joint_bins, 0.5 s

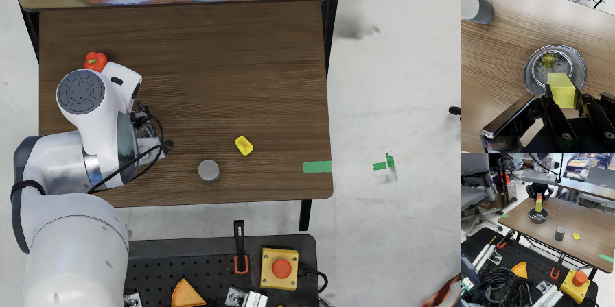R joints 18 21 -6 -125 3 146 -9, 548 117 113, 0 0 -100, -33 94 0, 30. Camera 341 -95 1308, 14 0 -99, 0 -100 0

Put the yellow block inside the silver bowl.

126 144 130 128 131 143 126 0
